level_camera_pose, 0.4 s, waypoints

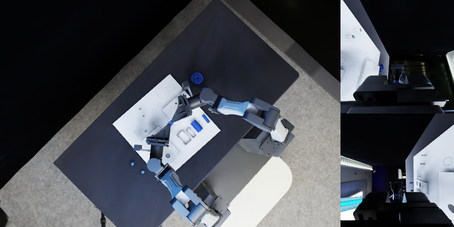R 19 1284 75, -93 2 -37, 2 100 0, 7. L -4 1285 48, 11 2 99, -2 -100 3, 10. Camera 1428, 0 100 8, 100 0 0
R505821269407502463502600500007 L499821262511502599498400503010

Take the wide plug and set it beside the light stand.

R505821269407502463502600500024 L499821262511502599498400502002
